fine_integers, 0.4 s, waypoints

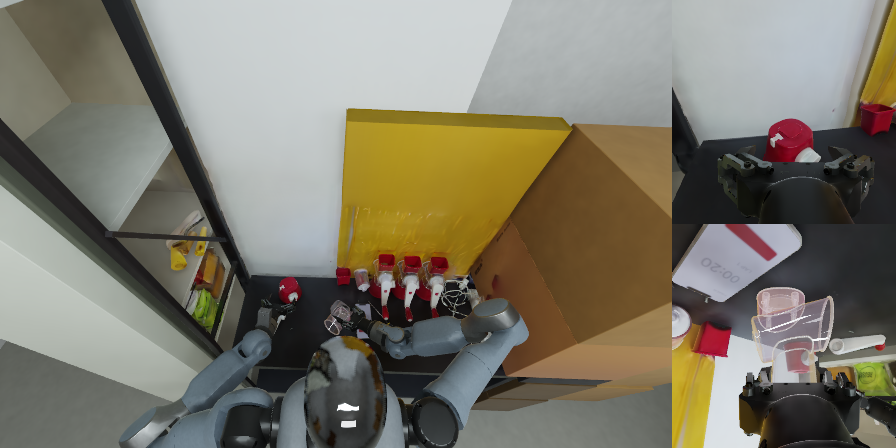R 421 -11 114, 56 72 -40, -79 62 1, 58. L 487 232 116, 86 -15 -49, -16 -99 0, 103. Camera -62 30 1275, 64 -2 -77, 1 -100 3
42082,-1111,11420,-8866,18305,5901,5819,48657,23220,11624,26347,-2153,15308,10320

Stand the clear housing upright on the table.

42102,-1095,11425,-8872,18301,5909,8302,48647,23220,11611,26347,-2156,15301,10277
